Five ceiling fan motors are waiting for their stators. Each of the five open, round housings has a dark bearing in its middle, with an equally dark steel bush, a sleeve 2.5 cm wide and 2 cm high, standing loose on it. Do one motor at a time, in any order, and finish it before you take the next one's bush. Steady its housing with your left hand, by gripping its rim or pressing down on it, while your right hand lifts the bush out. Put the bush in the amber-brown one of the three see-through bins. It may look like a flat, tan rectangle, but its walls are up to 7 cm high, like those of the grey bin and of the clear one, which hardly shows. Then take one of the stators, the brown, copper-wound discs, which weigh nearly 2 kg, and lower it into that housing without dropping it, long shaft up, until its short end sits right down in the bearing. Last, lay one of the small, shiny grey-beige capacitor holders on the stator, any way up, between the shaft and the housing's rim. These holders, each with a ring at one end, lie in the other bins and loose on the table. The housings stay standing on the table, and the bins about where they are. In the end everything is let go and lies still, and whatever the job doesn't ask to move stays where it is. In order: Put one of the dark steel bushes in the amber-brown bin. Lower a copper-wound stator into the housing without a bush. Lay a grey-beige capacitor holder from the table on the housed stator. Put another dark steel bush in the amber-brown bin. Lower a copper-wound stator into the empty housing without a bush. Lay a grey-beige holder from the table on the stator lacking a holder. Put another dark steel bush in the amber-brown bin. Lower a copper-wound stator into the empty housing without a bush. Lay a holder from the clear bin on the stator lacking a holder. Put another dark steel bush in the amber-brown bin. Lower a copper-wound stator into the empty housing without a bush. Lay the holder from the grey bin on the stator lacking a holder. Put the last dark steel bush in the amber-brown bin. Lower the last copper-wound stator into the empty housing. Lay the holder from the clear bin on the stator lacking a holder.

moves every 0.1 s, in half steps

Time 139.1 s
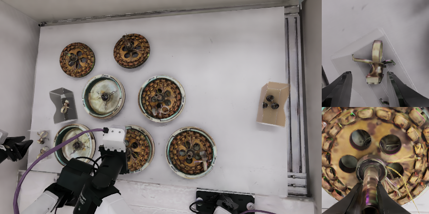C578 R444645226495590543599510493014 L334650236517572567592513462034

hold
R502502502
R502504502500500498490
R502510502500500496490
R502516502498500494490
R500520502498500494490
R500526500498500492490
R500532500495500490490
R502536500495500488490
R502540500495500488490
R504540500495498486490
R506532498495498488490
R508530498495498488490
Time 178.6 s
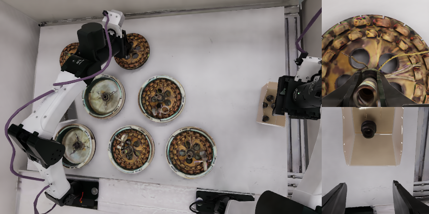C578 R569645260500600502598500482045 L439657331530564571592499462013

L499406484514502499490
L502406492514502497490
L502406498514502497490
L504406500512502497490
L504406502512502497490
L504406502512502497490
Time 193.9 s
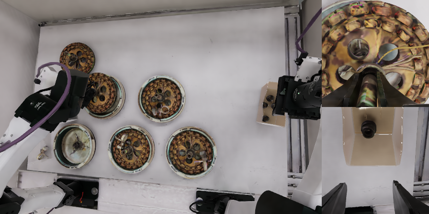C578 R569645260500600502598500482045 L406643281457577547562487578014

L504512496
L504516494496502502490
L502520492
L499524488494502504490
L499528486494502504490
L497532484492502504490
L495536482490502505490
L493538480490502505490
L493540480490502505490
L493540480490502505490
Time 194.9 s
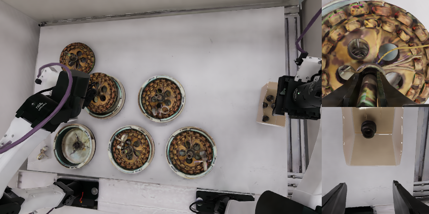C578 R569645260500600502598500482045 L406643281457576548562486577014

L493536480490502505490
L493534480490502505490
L493534480490502505490
L493530480490502505490
L495520484492502504490
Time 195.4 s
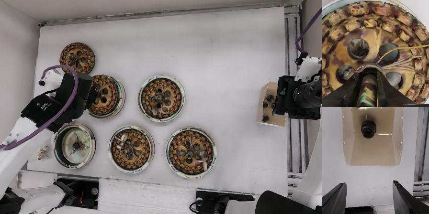C578 R569645260500600502598500482045 L405647279456577546562489578014

L497510490494502502490
L500502494
L500500496
L500500496
hold
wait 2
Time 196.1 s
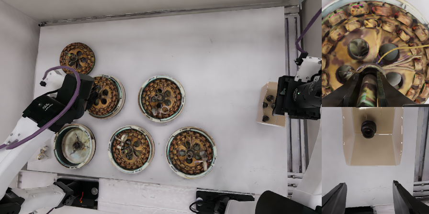C578 R569645260500600502598500482045 L405648279456577546563490577014

hold
L500506494
L500510492496500502490
L502516492494500502490
L502520494492500504490
L500526494492500504490
L498530494490500505490
L498536494490500505490
L498540494488500507490
L498546494486500507490
L498552494484500507490
L498556494484500509490
L498560494482500509490
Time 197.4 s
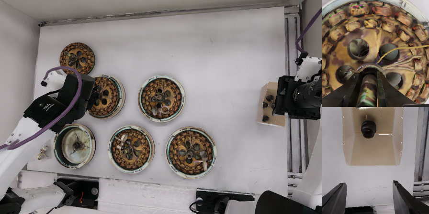C578 R569645260500600502598500482045 L406648278456577546563491577014

L498562492482500509490
L497560490482500509490
L497552488482500507490
L499546488484500505490
L499542486484500505490
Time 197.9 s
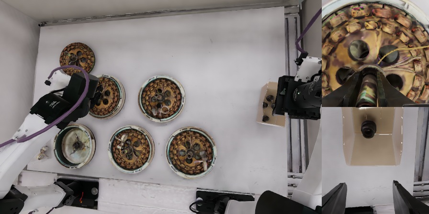C578 R569645260500600502598500482045 L405651279454577544563493577014

L499540486484500503490
L499540486484500503490
L499536486486500503490
L499528486486500501490
L501522484488500501490
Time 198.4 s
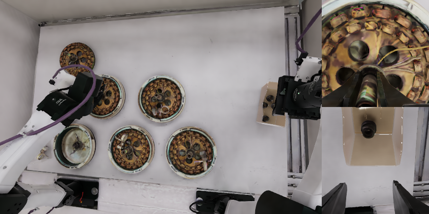C578 R569645260500600502598500482045 L405655280452577543563497578013

L501512484490502499490
L501506484492502498490
L501506484492502498490
L501506484492502498490
L501506486492502498490
L501506486492502498490
L501506486492502498490
L501506486492502498490
L501506488494502498490
L501504488494500498490
L501504488494500498490
L501504488494500498490
L501504488494502498490
L501504488494502498490
L501504488494502498490
L501504488494500498534
L501504488494500498534
L499506488494500498530
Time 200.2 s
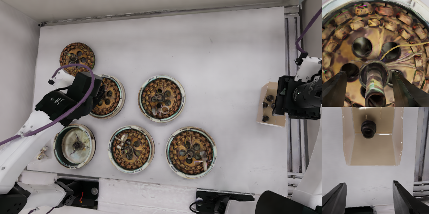C578 R569645260500600502598500482045 L405653279452577541563497578044

L500516494
L502530502
L502532504
L500532504
L500530504
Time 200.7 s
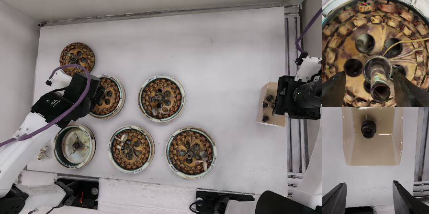C578 R569645260500600502598500482045 L405652277453578541563497577046

L500528502
L500522502
L498512502
hold
hold
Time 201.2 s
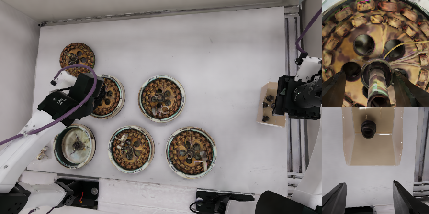C578 R569645260500600502598500482045 L406655278453578540563499577046

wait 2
L500490498
L500484498
L500466498
L498448500
L498420502
L500404502
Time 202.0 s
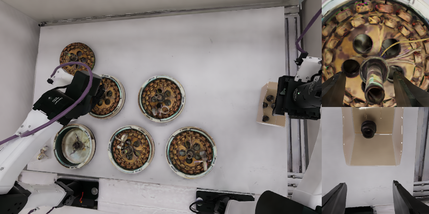C578 R569645260500600502598500482045 L406652278453578540563499577046

L490406495500496500500
L475414487496490498500
L451434479490476495500
L434448474487464491500
L416468471485454489500
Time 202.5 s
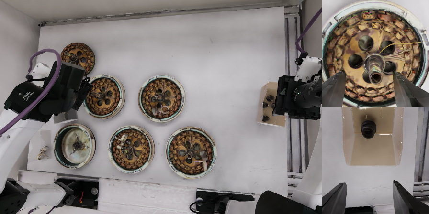C578 R569645260500600502598500482045 L402637279452580536555496583046

L412486467483450487500
L418498467483450485500
L424502468485450483500
L428502472489450481505
L430502474491448480505
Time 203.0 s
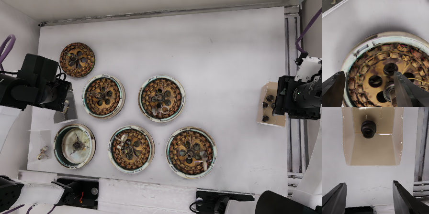C578 R569645260500600502598500482045 L386638275451586514527500596049

L432502474493448478500
L434504476493448478500
L436506476495448478500
L436510476495450478500
L438514476497450478500
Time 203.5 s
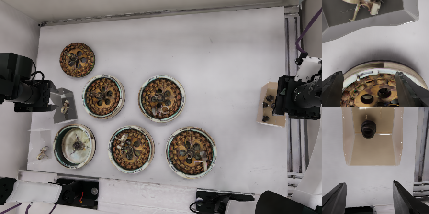C578 R569645260500600502598500482045 L372640272460592499495499600051

L440520473497452478500
L462518474495464484500
L473522480497472488500
L481520487500480492500
L477524487500482492500
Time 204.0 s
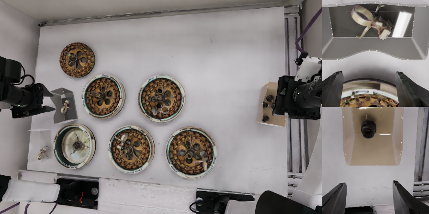C578 R569645260500600502598500482045 L364644269468594490476502597051

L479514491502486494500
L484512495502490496500
L492510496502494498500
L498512496
L498512494
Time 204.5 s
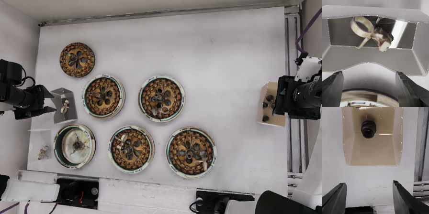C578 R569645260500600502598500482045 L362649268470594488471503596051

L498508496
L498508496
L498506496
L498504494
L498498496
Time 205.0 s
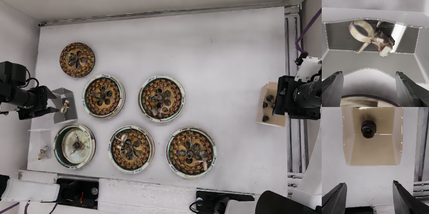C578 R569645260500600502598500482045 L362652268470594488471503596051

L498492496
L498492494
L498492494
L498492494
L498492492
L498492492
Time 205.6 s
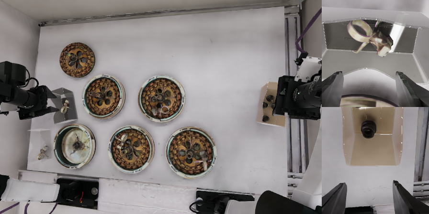C578 R569645260500600502598500482045 L362652269470595488470502595051

L498492494
L500492494
L502492494
L502492494
L500492496
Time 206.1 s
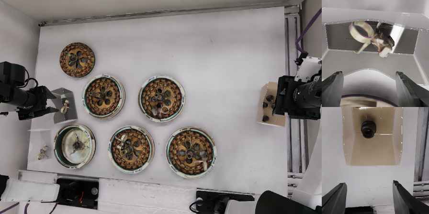C578 R569645260500600502598500482045 L361652268471595488470503595051

L500494498
hold
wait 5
L500500502500506500500
L500500502498510500500
L500500504498522500500
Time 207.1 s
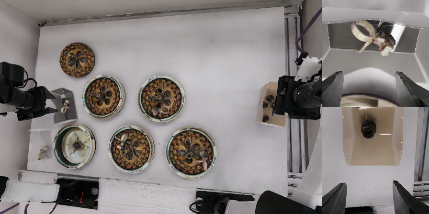C578 R569645260500600502598500482045 L362651268470595488471503596051

L500500506496536502500
L500500508494548502500
L501500510496554504500
L499500512496560504500
L499500514496562506500
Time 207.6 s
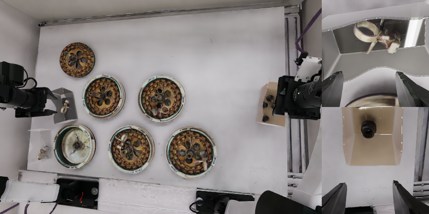C578 R569645260500600502598500482045 L362651267470595491494508600051

L497498514498562508500
L497498514499564510500
L497498516499564512500
L497496518501566512500
L495496520501564512500
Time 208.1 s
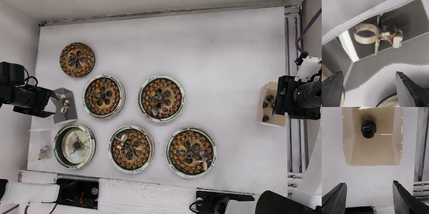C578 R569645260500600502598500482045 L362652267468595498527511596051

L495496518501564512500
L495494520503564514492
L497496522503564514492
L497496524503564514489
L496494526505564514494
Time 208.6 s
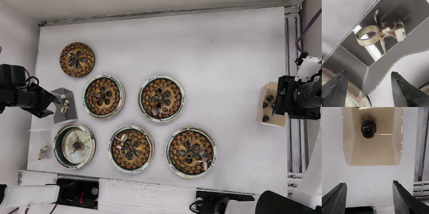C578 R569645260500600502598500482045 L362652267467594507558514580040

L496496526505564514491
L498494526505564514495
L500494528507564514493
L502494530509564512500
L502494530509564512495
